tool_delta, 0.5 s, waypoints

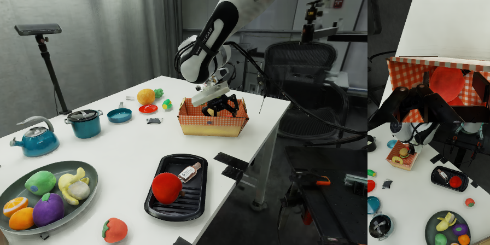R 163 414 742, 46 88 -10, -87 47 16, 62. Camera 472, -1 48 88, 100 3 0

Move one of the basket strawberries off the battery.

R484499526501496494501
